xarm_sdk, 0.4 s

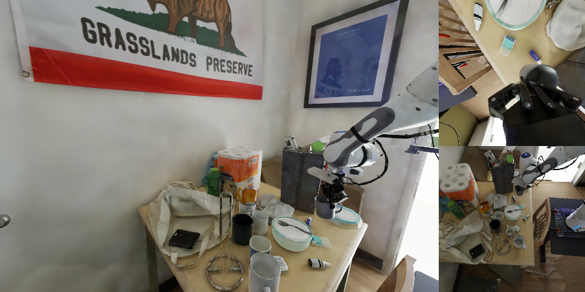R 483 -260 144, -3 0 -100, 89 -45 -2, 6. Camera 262 582 563, 77 -60 -20, -61 -79 2
arm.set_servo_cartesian([482.8, -259.6, 144.3, -178.6, 0.9, 63.0])
arm.set_gripper_position(60)

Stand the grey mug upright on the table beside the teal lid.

arm.set_servo_cartesian([468.6, -280.7, 106.1, -179.9, 0.0, 59.5])
arm.set_gripper_position(4)
